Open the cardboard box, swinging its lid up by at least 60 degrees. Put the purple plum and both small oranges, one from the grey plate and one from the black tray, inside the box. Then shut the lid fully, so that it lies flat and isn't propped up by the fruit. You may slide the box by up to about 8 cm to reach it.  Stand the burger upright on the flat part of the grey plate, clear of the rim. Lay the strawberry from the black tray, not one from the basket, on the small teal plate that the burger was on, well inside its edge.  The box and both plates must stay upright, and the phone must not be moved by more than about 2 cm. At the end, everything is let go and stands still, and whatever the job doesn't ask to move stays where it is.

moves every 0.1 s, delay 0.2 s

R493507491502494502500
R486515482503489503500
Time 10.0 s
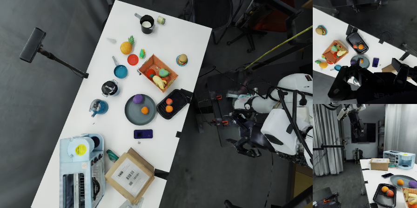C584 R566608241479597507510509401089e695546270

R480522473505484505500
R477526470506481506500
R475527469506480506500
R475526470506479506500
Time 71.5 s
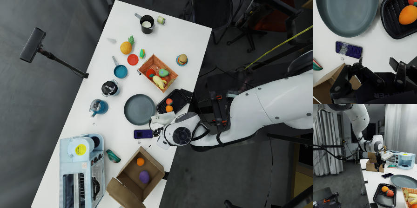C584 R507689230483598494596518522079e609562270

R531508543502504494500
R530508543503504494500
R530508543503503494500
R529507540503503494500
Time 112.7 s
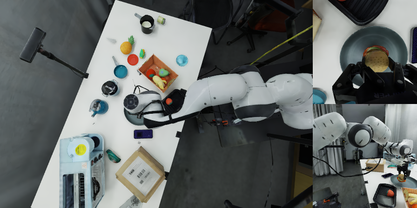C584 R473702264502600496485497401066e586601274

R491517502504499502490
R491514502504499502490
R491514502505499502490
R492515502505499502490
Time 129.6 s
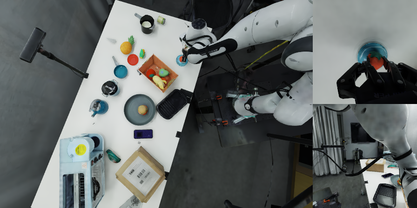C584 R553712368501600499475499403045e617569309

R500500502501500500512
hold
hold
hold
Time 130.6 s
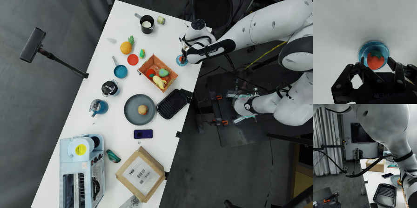C584 R552713369500600500476500403071e616570309

hold
R501486500
R501473499
R501455499
R503441497
R505432495498500499511
R507429494498500498511
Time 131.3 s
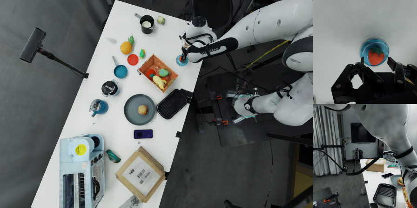C584 R551705370499600501476501403071e619566307

R509430493499500498517
R509432493499499498508
R509453493499499498507
R509473494
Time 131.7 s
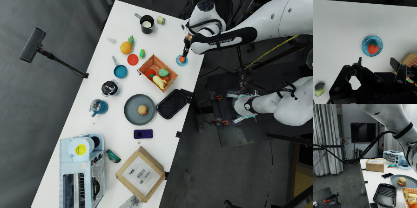C584 R550685370499600500475500403089e625559302

R509490495
R509500495
R509502496
R507501497
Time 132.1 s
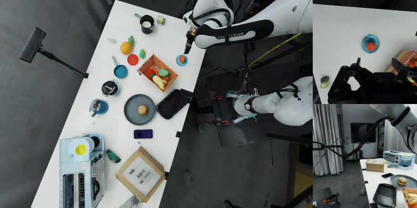C584 R551678370498600500476500403089e629555299

R504498499
R502497499
R501497500
R500497500
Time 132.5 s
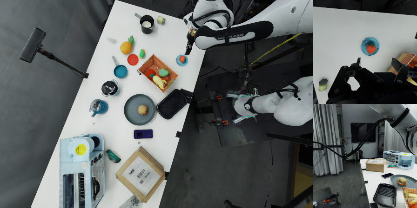C584 R552679369501600499476500403089e629555299

R500498500
hold
hold
hold
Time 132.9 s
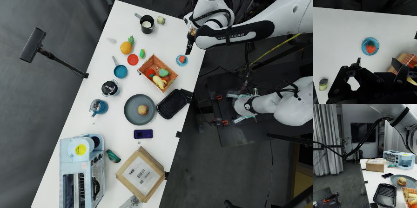C584 R552678369500600500476500403089e629555299

hold
hold
hold
hold
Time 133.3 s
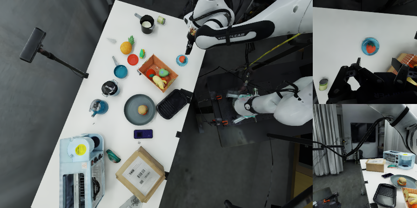C584 R553678369501600500476500403089e629555299

hold
hold
hold
hold
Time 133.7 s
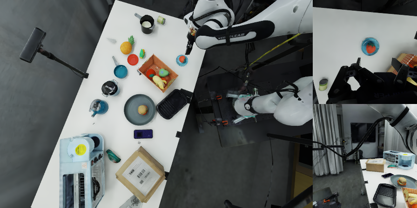C584 R553678369501600500476500403089e629555299

hold
hold
hold
hold
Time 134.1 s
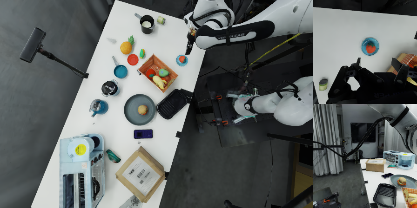C584 R553678369501600500476500403089e629555299

done
